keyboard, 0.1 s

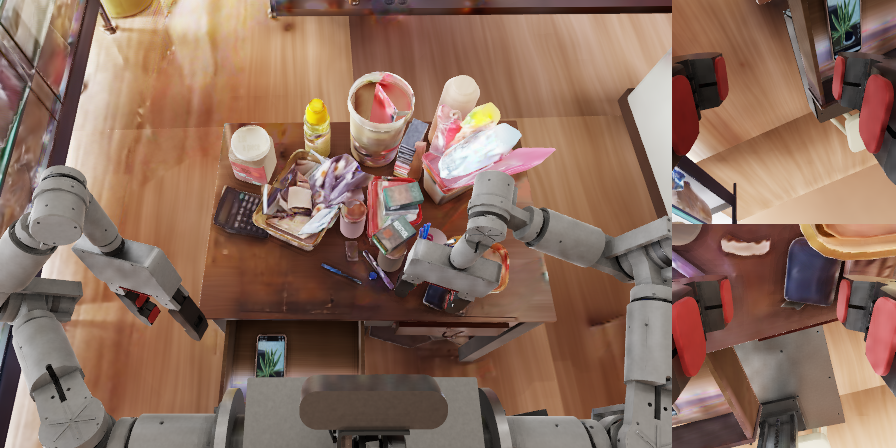R 243 1183 324, -3 100 2, 95 4 -31, 106. L -345 1090 236, 14 95 -27, 91 -23 -34, 106. Camera 1226, 1 92 40, 100 -1 0

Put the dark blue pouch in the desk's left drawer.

R> a1 L> x1
